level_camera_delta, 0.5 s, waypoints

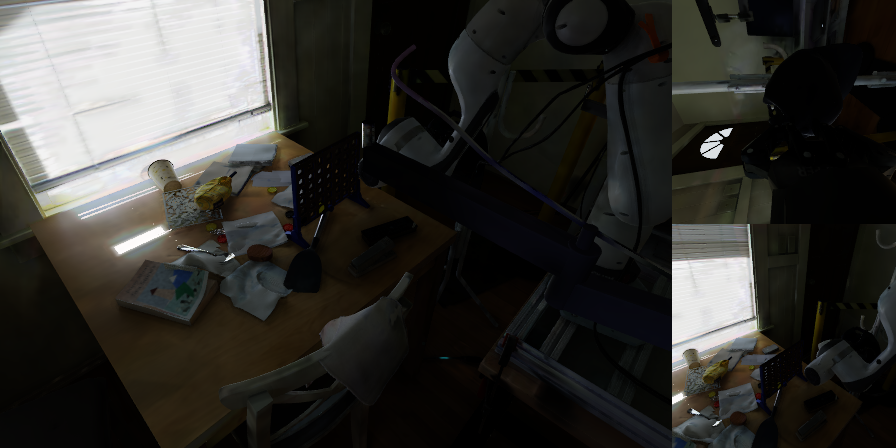R 302 582 1067, 65 19 73, -15 98 -12, 33. Camera 784, 0 63 77, 100 -1 0

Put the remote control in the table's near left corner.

R474495467482488502511
